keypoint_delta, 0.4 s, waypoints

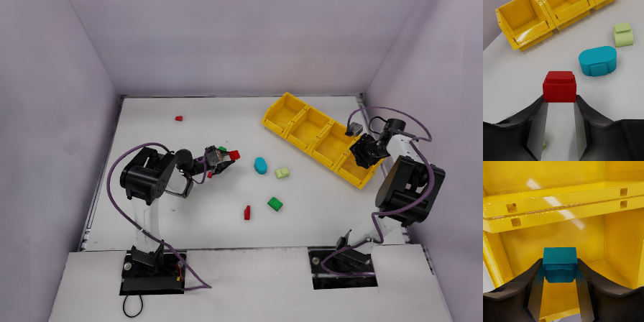R 467 860 526, -18 88 44, 72 -19 66, 31. L -31 855 529, 92 2 40, 38 29 -88, 31. Camera 931, 1 86 51, 100 -1 0

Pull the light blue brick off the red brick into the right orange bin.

R496522501526500508481512467 L500500500489491527512509473
